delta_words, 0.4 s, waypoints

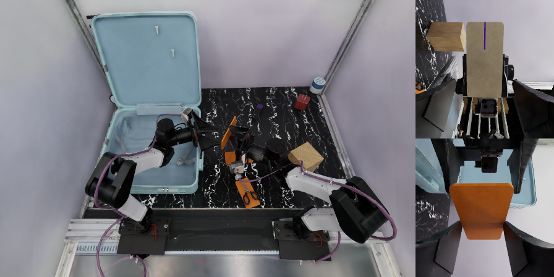R 62 717 490, -88 2 47, -2 -100 2, 61. L 2 717 486, 96 1 29, 1 -100 1, 87. Camera 958, -3 83 55, 100 4 0

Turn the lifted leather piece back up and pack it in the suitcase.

R right 0 close 41 L right 23 down 1 near 13 tipaway 0
